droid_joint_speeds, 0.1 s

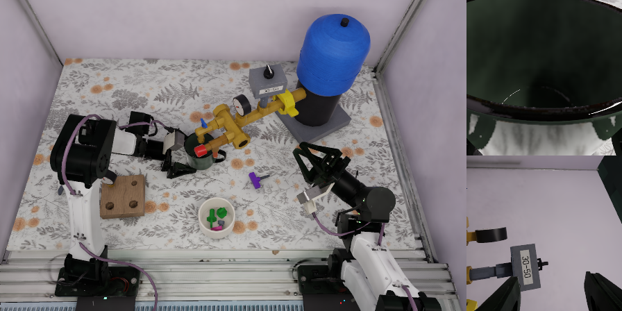R joints -2 45 7 63 -53 -73, 229 -182 289, 58 77 25, -21 -16 96, 43. L joints -10 126 61 2 70 58, 358 83 27, -1 -95 -30, -100 -1 6, 92. Camera -161 4 956, 49 -4 -87, -1 -100 4

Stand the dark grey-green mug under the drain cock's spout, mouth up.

[0.00, 0.00, 0.00, 0.00, 0.00, 0.00, 0.53, 0.09, -0.04, 0.07, -0.46, 0.02, 0.32, 0.00]
